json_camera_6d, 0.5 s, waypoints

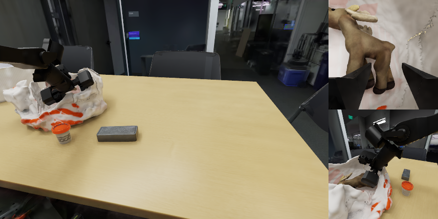R -351 -56 703, 9 35 93, 89 -45 9, 58. Camera 339, -2 -89 -45
{"arm": {"position": [-0.351, -0.056, 0.703], "rotation": [-0.452, -0.819, 0.353, 0.888, -0.452, 0.087], "gripper": 0.058}}

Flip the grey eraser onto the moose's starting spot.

{"arm": {"position": [-0.352, -0.086, 0.669], "rotation": [-0.630, -0.712, 0.310, 0.776, -0.596, 0.207], "gripper": 0.058}}
